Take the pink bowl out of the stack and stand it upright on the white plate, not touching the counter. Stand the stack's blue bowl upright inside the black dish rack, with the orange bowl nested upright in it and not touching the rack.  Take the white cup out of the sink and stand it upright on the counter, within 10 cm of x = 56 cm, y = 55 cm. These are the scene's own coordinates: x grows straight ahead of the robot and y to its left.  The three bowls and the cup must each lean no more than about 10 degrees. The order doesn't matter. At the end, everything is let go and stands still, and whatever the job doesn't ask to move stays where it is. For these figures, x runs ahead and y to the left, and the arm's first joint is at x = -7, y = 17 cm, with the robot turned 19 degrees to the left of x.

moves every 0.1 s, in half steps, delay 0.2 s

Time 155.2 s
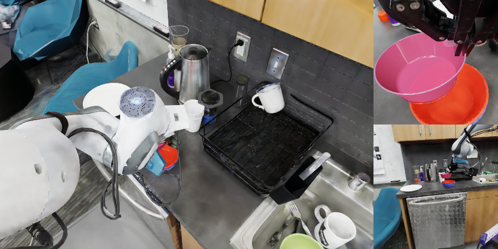C550 R481659369505591541417481552007e435550248

R483502523
R468500543501500498493
R451500563
R441502573502504497493
R440504578502504497493
R443506580502504497493
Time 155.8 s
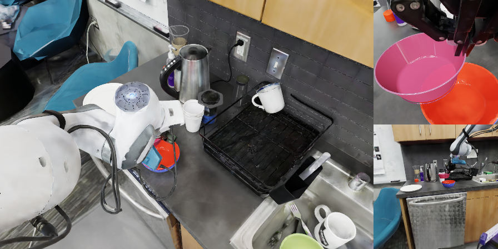C550 R475658376505591541416481551007e436551251

R445508581505504496493
R447510582505504496493
R445514584505504496493
R446516587505504496493
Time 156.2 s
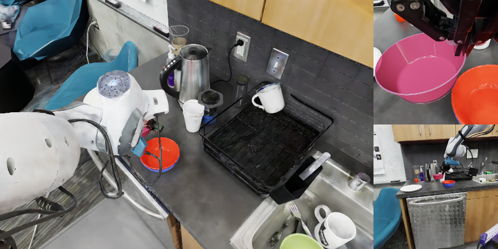C550 R464659388506590542416482551007e436555258

R446518587505504496493
R445518588505504496493
R443520587505504496493
R444520586504504495493
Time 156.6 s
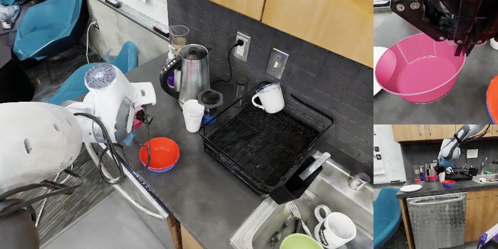C550 R457661398507590544415482550007e436559264

R443520587502504497493
R443520587504504495493
R445518588504504495493
R444520590504504495493
